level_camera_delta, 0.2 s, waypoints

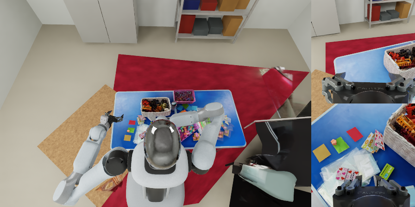R -25 1315 456, -29 93 22, 69 4 73, 28. L -279 1190 535, 24 59 77, 95 1 -30, 101. Camera 1432, 2 89 46, 100 -2 0

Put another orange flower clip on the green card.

R535502500501501499499
